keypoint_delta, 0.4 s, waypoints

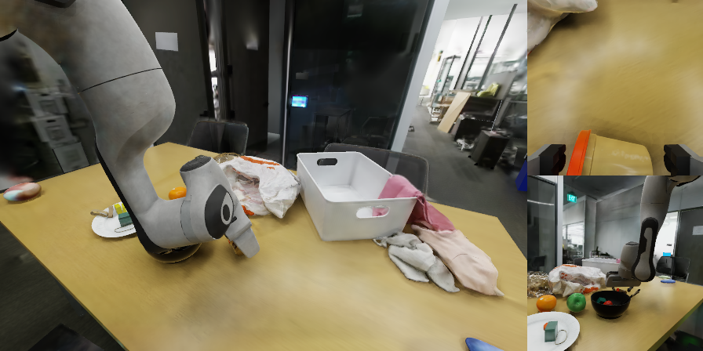R -61 439 459, 29 94 19, 54 0 -84, 76. Camera 477, 0 45 89, 100 0 0

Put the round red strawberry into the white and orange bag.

R476440489476506493496503497
